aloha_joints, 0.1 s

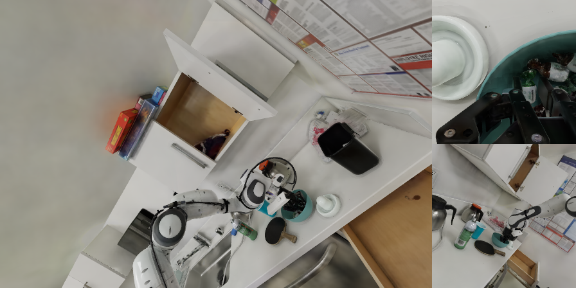R joints 12 35 -15 -109 -1 142 -15, 625 -61 23, -3 -17 -98, -24 96 -16, 25. Camera 106 -659 637, 66 74 -9, 38 -43 -82
[0.204, 0.614, -0.269, -1.894, -0.026, 2.473, -0.259, 0.29]

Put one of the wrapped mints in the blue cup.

[0.204, 0.627, -0.269, -1.877, -0.024, 2.468, -0.258, 0.29]
